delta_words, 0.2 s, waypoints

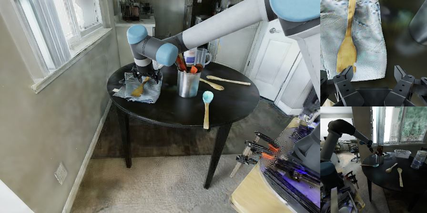R -53 357 747, 10 88 46, 98 0 -22, 76. Camera 486, 1 57 82, 100 -2 0

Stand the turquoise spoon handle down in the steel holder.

R right 65 up 44 near 29 tipaway 2 tipright 1 open 1
